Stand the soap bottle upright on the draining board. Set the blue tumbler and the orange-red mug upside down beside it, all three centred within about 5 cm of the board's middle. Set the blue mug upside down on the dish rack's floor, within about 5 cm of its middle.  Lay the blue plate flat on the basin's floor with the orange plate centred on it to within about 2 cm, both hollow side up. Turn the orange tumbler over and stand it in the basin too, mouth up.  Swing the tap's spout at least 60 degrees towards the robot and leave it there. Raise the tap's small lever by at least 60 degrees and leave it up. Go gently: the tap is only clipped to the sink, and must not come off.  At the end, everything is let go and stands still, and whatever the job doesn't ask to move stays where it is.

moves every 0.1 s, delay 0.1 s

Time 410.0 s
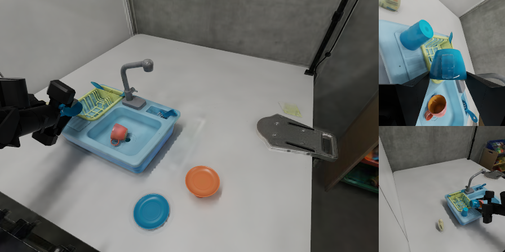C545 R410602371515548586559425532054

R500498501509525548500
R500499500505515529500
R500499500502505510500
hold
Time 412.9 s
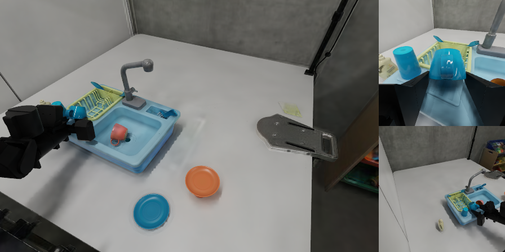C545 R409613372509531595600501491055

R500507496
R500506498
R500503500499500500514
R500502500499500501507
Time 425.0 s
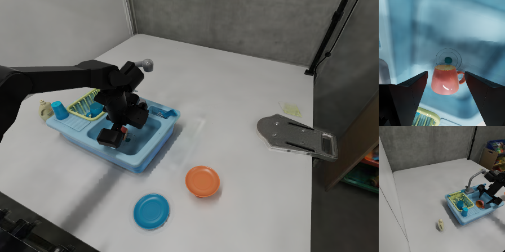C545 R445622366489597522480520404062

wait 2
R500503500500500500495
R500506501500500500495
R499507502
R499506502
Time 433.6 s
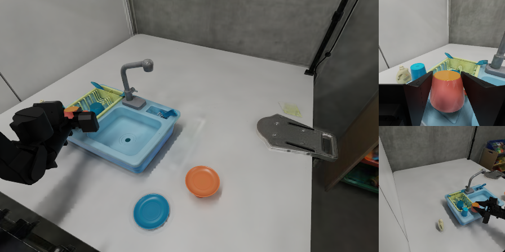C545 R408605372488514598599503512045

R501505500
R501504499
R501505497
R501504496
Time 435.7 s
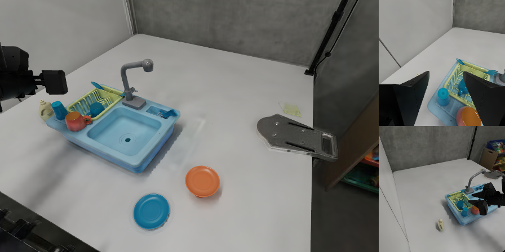C545 R390576381488550586599506510057

R468455518481501500500
R480474510488500500500
R494492503496500500500
R501503501
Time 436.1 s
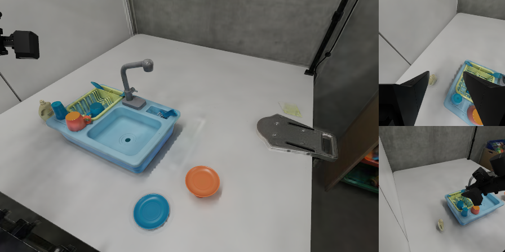C545 R382565386489564576599508508057

R500502500
hold
hold
hold
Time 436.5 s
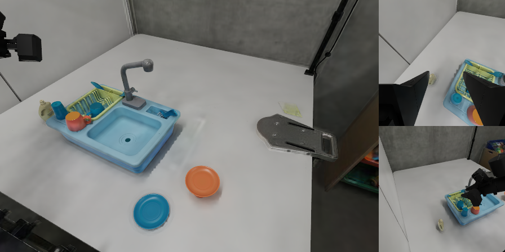C545 R382566386489564576599508508057

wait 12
R497506504
R489521513498500499500
R478542523495499498500
R469561528494500498500
R464575528493500497500
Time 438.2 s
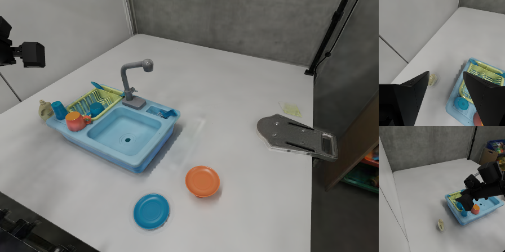C545 R376577392490567574600506508057

R463580523494500497500
R466576516495499496500
R471564509496499497500
R482541504497500498500
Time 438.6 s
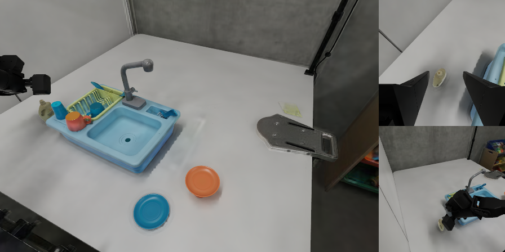C545 R362608399493573568600502509057

R493516502
R499503501
R500498501
hold
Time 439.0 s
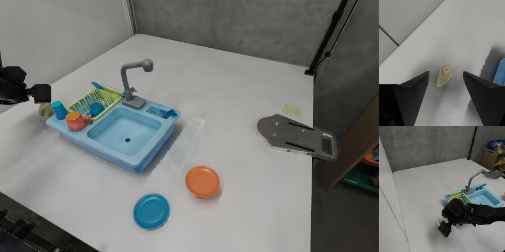C545 R359615400494575566600501509057

hold
R500505502500500500495
R500508504500500500495
R499511506500500500490
R500511506500500500490
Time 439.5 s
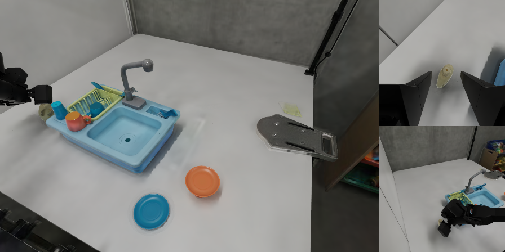C545 R359617400494575566600501508048

R500510508500500500490
R500511509
R500507506500500500490
R499502502500500500490
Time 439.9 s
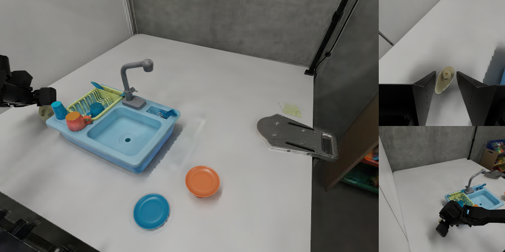C545 R359622403494575566600501508034

R499500500500500500490
R500500501500500500490
R500500500500500500490
R500500500500500500492
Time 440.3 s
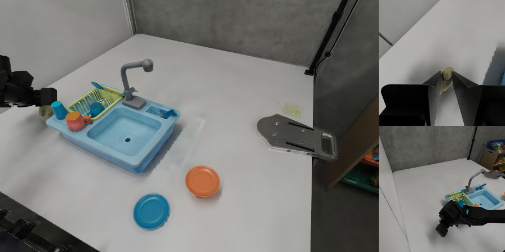C545 R359622404494575566600501508016

R499501499500500500495
R500500500500500500495
R500493500500500500505
R500485500
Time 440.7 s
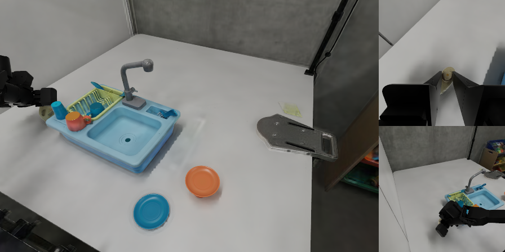C545 R359622404494575566600501508015

R508469489
R515456478
R519452473500501500500
R519452473500502500500
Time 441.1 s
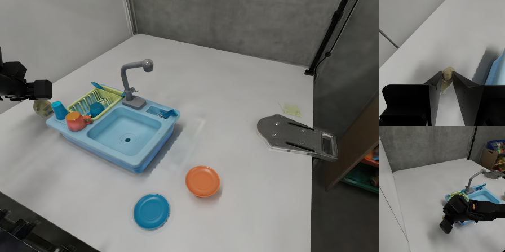C545 R363609398495575566600500507015

R519451472
R519453472499501500500
R520452473500502499500
R519452473
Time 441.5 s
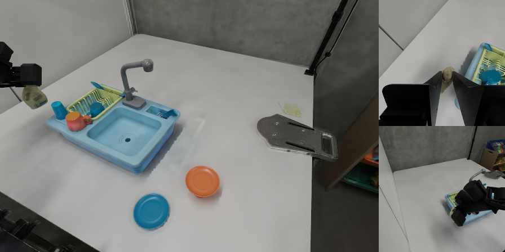C545 R370589388496575566600500506015

R517452472
R518451473499501500500
R511471484
R504490495
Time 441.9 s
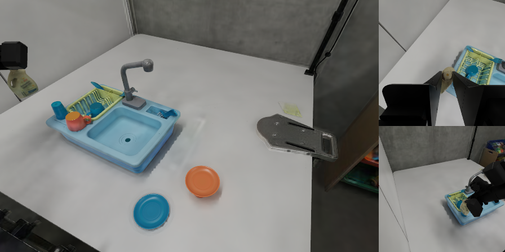C545 R378568377498575566600500503015

hold
hold
hold
hold
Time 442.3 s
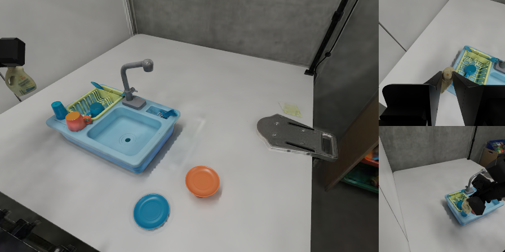C545 R377569378498576565600500504015

R513507499
R543523497
R566536492
R557531490501500500500
R526515494
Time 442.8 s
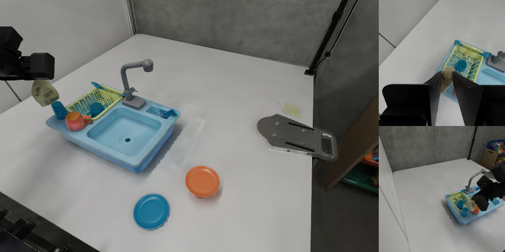C545 R398581374498576565600500503015

R503501499
R498498500
hold
hold
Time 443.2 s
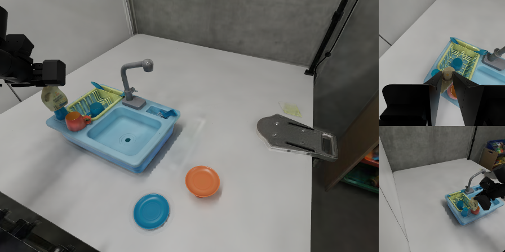C545 R398580374497575566600500504015

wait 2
R500506500
R499512500
R499516500
R499516500
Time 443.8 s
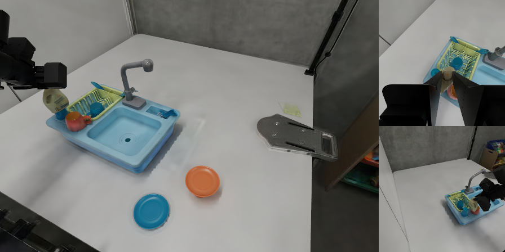C545 R398583374497575566600500504015

R499515500
R500511499
R500511500
R501513500
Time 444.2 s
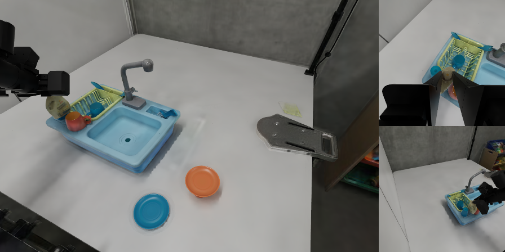C545 R398588374497575566600500504015

R500516500
R500516500
R500516500
R500512500
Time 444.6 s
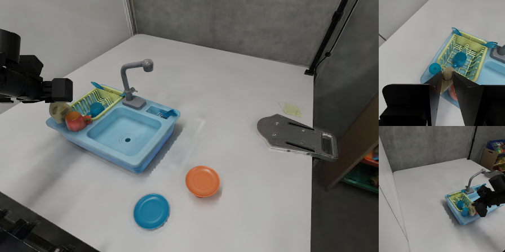C545 R398595374497575566600500504015

R500507500
R500505500
R500502500500501500516
R500502500500500500516
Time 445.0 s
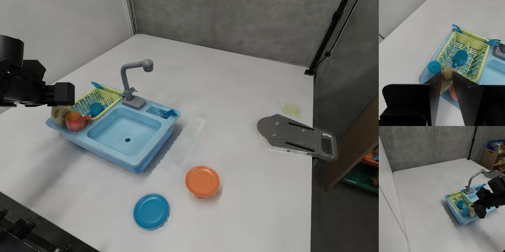C545 R398597374497575566600500504019

R500500500500500500511
hold
hold
hold
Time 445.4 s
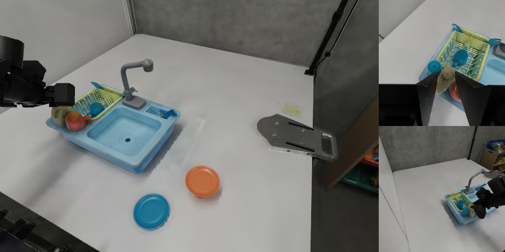C545 R398597374497575566600500504029

hold
R500485496
R500470491
R512459482499508502495
R523457475497515504495
R517476482497526516490
